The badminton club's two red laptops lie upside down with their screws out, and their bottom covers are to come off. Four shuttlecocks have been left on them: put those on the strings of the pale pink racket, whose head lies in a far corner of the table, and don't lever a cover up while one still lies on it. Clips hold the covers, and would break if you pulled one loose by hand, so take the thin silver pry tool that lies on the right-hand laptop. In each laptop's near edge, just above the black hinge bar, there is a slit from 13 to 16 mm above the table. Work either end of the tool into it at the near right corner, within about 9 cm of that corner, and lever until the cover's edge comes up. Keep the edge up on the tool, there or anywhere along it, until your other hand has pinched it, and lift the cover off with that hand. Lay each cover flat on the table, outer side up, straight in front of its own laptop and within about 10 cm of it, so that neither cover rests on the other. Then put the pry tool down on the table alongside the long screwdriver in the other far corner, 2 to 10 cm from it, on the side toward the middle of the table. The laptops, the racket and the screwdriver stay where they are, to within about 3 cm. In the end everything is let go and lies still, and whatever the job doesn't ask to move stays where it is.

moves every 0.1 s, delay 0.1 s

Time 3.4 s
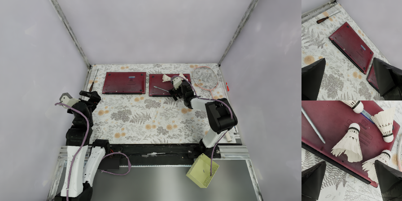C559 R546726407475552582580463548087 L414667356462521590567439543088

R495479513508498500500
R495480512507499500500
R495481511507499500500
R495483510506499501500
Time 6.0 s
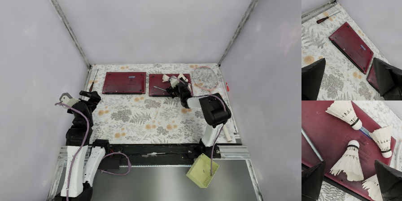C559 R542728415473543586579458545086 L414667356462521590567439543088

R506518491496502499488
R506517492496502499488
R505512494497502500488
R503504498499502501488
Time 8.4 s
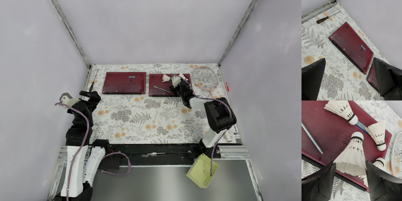C559 R546717413477545587581459542052 L414667356462521590567439543088

R539464520498515499500
R534478516497513499500
R535491517497513499500
R536498521498513499500
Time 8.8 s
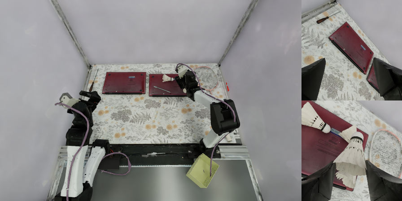C559 R556707419490545589586459530052 L414667356462521590567439543088

R536503524498513500500
R538510527498513500500
R538512527499512500500
R538511528500512500500
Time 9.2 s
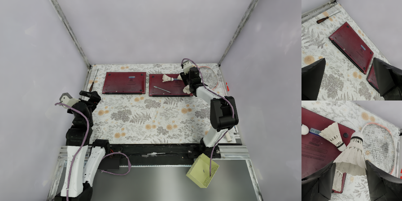C559 R567710425501547588589460520052 L414667356462521590567439543088

R539509530501512500500
R539506532502513500500
R538504533503513500500
R539504533503513500500
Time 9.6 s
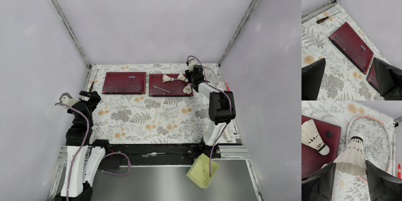C559 R579715433512548587591460510052 L414667356462521590567439543088

R539506532503513500500
R540506532503513499500
R540510530503513499500
R540512529502513499500
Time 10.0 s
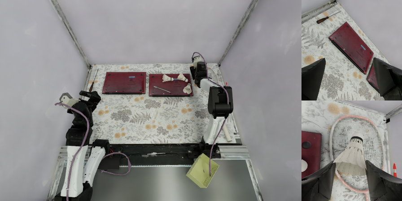C559 R590718442523548585591460498052 L414667356462521590567439543088

R538514528502513500500
R536515526502512500500
R532517522502511500500
R527517517501510500500
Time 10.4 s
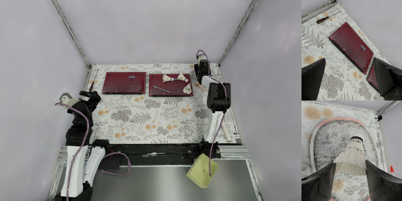C559 R601723449532547582591460488052 L414667356462521590567439543088

R522515515501509499500
R515508511502506499500
R513506509502505499500
R511505508502504499500
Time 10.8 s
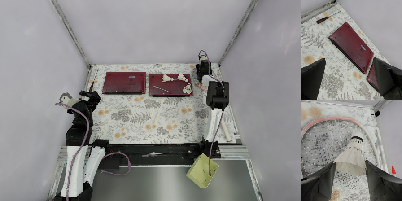C559 R605728451537548580590459483052 L414667356462521590567439543088

R512506510502504499500
R512507510502504500500
R511507510502503500500
R510504508503503500500
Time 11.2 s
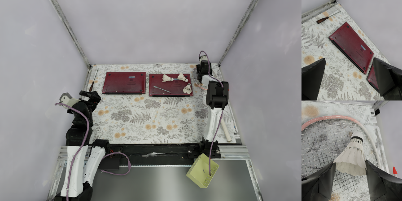C559 R606731453538548579589459481052 L414667356462521590567439543088

R508504508503502499500
R507505508503502499500
R506503508503502499500
R506502507503502499500
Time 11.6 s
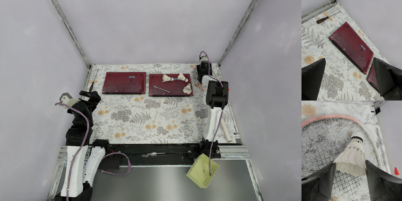C559 R607733453539548578589460480052 L414667356462521590567439543088

R506498507503502499500
R505496507503502499500
R505496507503502499500
R505497507503501499500
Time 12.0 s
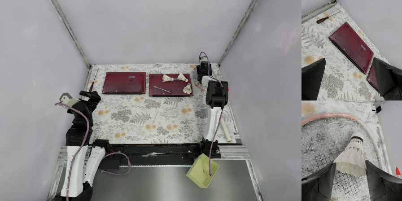C559 R608733453540548578589459480052 L414667356462521590567439543088

R504498505
R503500503
R503500501
hold
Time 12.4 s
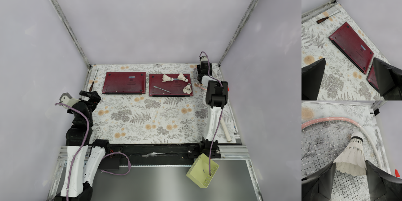C559 R609733455541546579589459478052 L414667356462521590567439543088

hold
hold
hold
hold
R499499500500500500523
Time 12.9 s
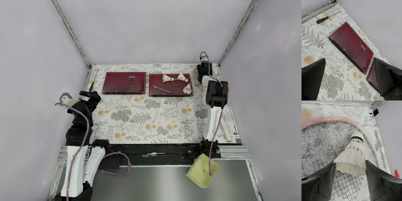C559 R609733455541546579589460478052 L414667356462521590567439543088

R499500500500500500523
R499500500500500500519
hold
hold
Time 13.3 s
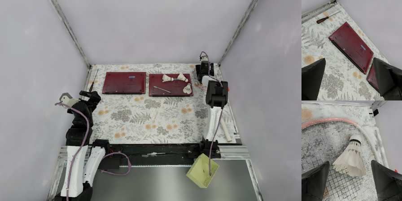C559 R609733455541546579589460478075 L414667356462521590567439543088

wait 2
R497490497
R495480494499500501500
R484470483498500504500
R475460472497500507500
R466455465497500510500
R459457462497500512500
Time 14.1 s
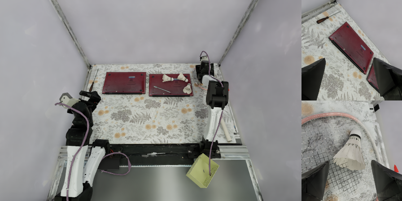C559 R606728450539550577590462479075 L414667356462521590567439543088

R457470460496500513500
R468490465494501511500
R469502462491501511506
R468503460491501511506
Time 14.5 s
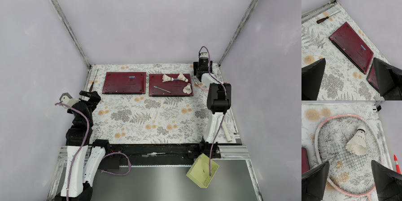C559 R596718445535552578593470479076 L414667356462521590567439543088

R463499455491500513500
R468492462494500511500
R466487464495500511500
R465491462495500512500
